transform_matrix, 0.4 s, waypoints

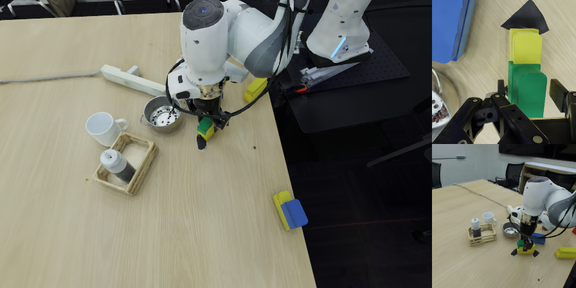R 494 244 60, -1 0 -100, -69 73 0, 56. Camera 548 592 621, -10 -44 -89, -98 21 1
matrix: -0.728 -0.686 -0.010 0.494 -0.686 0.728 -0.003 0.244 0.009 0.005 -1.000 0.060; gripper: 0.056

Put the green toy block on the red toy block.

matrix: -0.728 -0.685 0.016 0.497 -0.685 0.728 -0.004 0.244 -0.009 -0.014 -1.000 0.057
